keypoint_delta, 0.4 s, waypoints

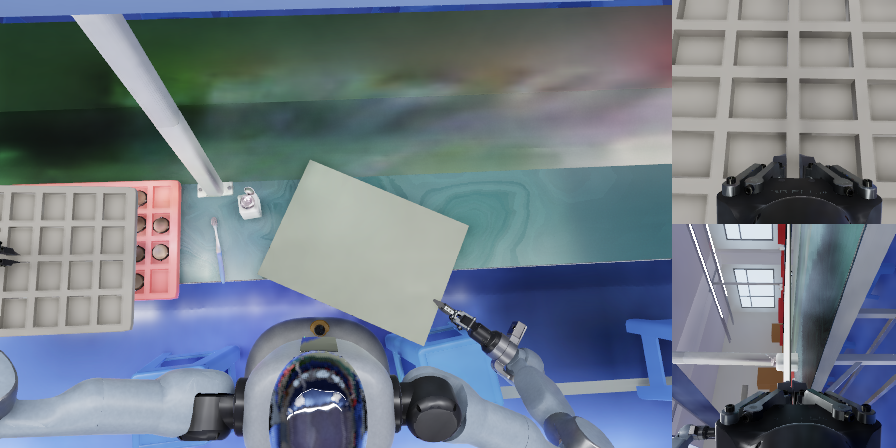R 327 1370 65, -81 0 59, 0 100 0, 2. L -679 1132 148, 18 98 1, 5 0 -100, 14. Camera 1429, 4 98 20, 100 -4 0

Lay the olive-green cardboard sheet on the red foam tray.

R502450517494503491494494491 L500500500500500514501500486
